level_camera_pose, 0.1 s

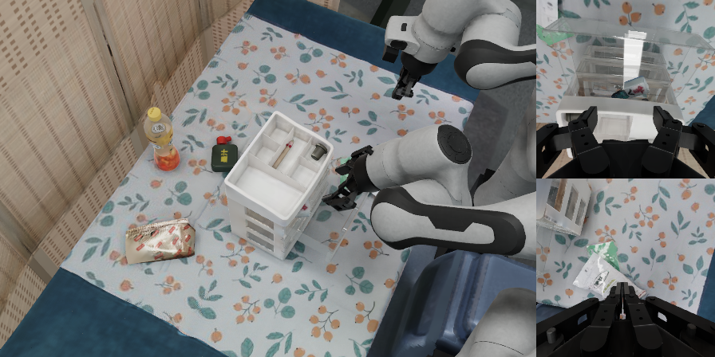R 286 1051 826, -16 99 4, 24 0 97, 1. L 135 1072 602, -49 84 24, -41 3 -91, 66. Camera 1327, 0 87 50, 100 0 0
R572763457484599504524500597001 L534768400451584524459503409066

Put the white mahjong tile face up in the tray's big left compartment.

R572763457484599504524500597000 L534773396440575528458500409066
